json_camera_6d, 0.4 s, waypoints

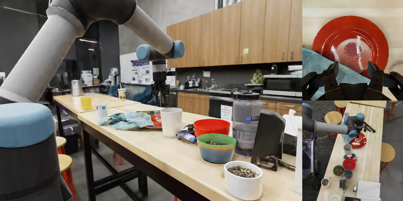R 52 -2 1016, 5 99 15, 60 9 -79, 57. Camera 291, -5 -99 -15
{"arm": {"position": [0.052, -0.002, 1.016], "rotation": [0.798, -0.125, 0.590, 0.601, 0.089, -0.794], "gripper": 0.057}}

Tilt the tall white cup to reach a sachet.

{"arm": {"position": [0.053, -0.011, 1.016], "rotation": [0.797, -0.135, 0.588, 0.601, 0.092, -0.794], "gripper": 0.057}}
